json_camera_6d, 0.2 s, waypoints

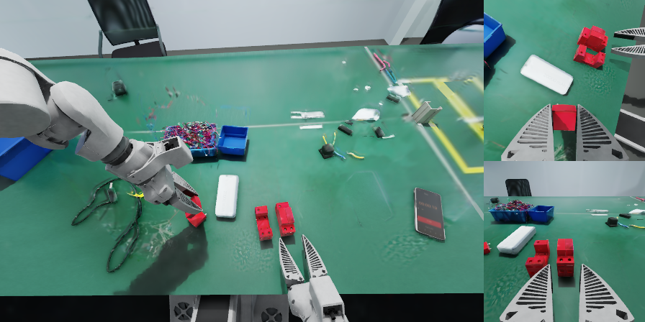R 139 224 526, -8 -46 88, 99 -13 2, 53. L -130 113 532, 37 54 76, 36 66 -65, 45. Camera 630, -5 -53 -85
{"right": {"position": [0.139, 0.224, 0.526], "rotation": [-0.104, -0.878, -0.467, 0.991, -0.130, 0.024], "gripper": 0.053}, "left": {"position": [-0.130, 0.113, 0.532], "rotation": [0.853, -0.520, -0.053, 0.365, 0.665, -0.652], "gripper": 0.045}}

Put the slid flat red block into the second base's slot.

{"right": {"position": [0.139, 0.224, 0.526], "rotation": [-0.103, -0.879, -0.466, 0.991, -0.129, 0.024], "gripper": 0.055}, "left": {"position": [-0.103, 0.117, 0.529], "rotation": [0.812, -0.566, -0.146, 0.333, 0.653, -0.681], "gripper": 0.035}}
